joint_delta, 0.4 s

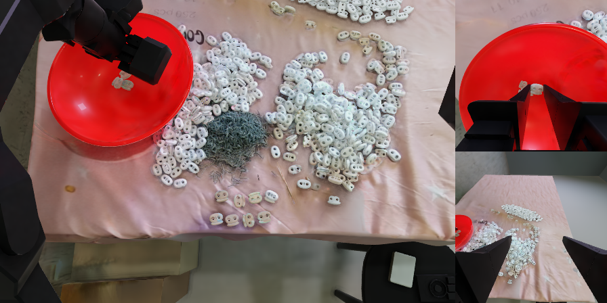R joints 1 69 75 -44 0 0, 352 -223 286, 78 1 -63, 2 -100 0, 86. L joints 1 130 115 -62 3 28, 494 229 69, 22 -5 -97, -45 -89 -5, 18. Camera 185 18 555, 27 7 -96, 2 -100 -7

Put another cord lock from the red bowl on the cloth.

L445295293481516606486
